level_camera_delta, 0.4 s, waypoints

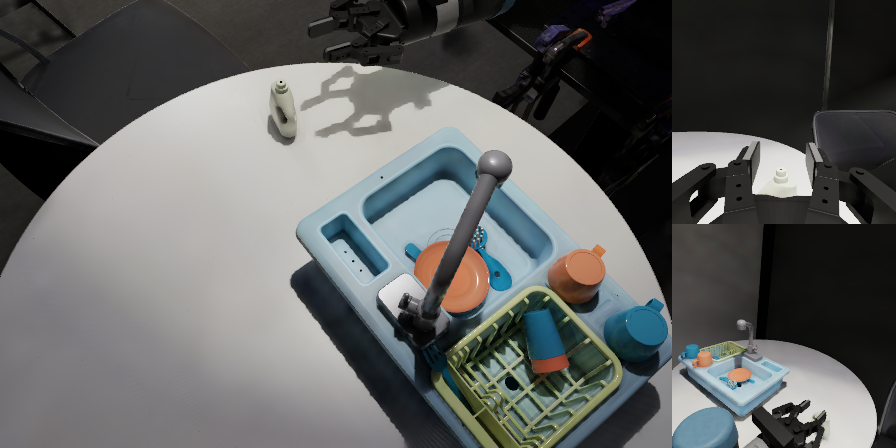R -12 611 601, -89 -10 -45, -45 -1 89, 41. Camera 753, 0 89 46, 100 0 0

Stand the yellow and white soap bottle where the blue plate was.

R508493503500500499501
